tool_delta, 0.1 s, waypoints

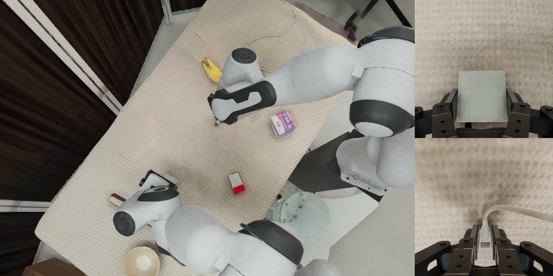R 46 1248 310, -16 94 -30, 84 -3 -55, 13. L -139 1250 73, 22 91 36, 86 -1 -51, 47. Camera 1279, 0 98 18, 100 0 0

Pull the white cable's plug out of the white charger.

R502494509504499500534 L499495507501500502538
